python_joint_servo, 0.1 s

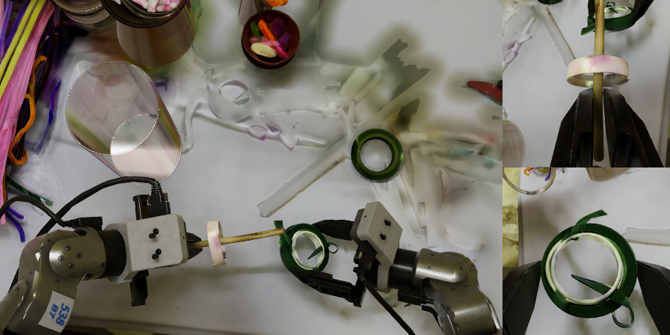R joints -5 -38 13 -4 33 21 58, 192 -77 63, 19 91 -38, 81 -36 -46, 68. L joints -14 53 -8 -43 -16 52 -58, 193 66 124, 12 -74 -66, -99 -17 2, 7. Camera 166 15 864, 16 -2 -99, 2 -100 2
right.servo_j([-0.082, -0.655, 0.235, -0.061, 0.579, 0.368, 1.010])
right.gripper.move(0.068)
left.servo_j([-0.248, 0.924, -0.137, -0.752, -0.286, 0.903, -1.020])
left.gripper.move(0.007)

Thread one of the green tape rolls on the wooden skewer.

right.servo_j([-0.099, -0.603, 0.141, 0.100, 0.829, 0.330, 1.199])
right.gripper.move(0.027)
left.gripper.move(0.000)
